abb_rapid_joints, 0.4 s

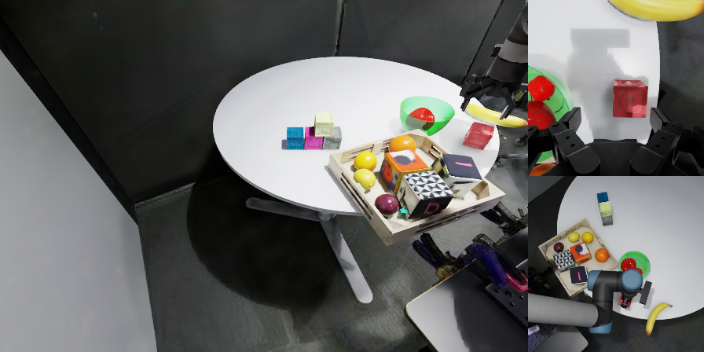R joints -224 -68 116 -138 -90 16, 469 -265 102, 0 0 -100, -86 -51 0, 85. Camera 126 542 548, 66 -23 -71, -41 -91 -8
MoveAbsJ [-223.9,-68.0,116.0,-138.1,-90.0,15.7], vmax, fine, tool0;
g_MoveTo 84.5;

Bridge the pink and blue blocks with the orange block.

MoveAbsJ [-226.3,-68.2,118.0,-139.8,-90.2,14.4], vmax, fine, tool0;
g_MoveTo 84.9;
